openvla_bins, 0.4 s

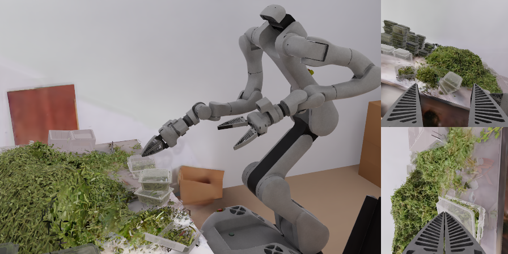R -215 124 1971, -80 60 -8, 51 73 46, 0. L 146 40 1688, -88 43 -18, -43 -58 69, 119. Camera 884, 0 -94 -34

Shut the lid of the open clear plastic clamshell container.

127 136 134 129 130 127 0 128 128 128 128 128 128 253
